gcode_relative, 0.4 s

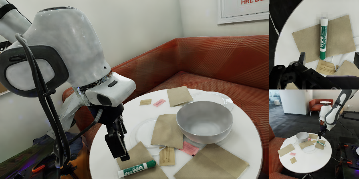R 413 -122 119, 0 0 -100, 38 92 0, 84. Camera 372 -430 423, 33 83 -45, 83 -48 -29

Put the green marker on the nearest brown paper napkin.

G91 G1 X0.0 Y0.0 Z0.0 A0.0 B0.0 C0.0 S84.4
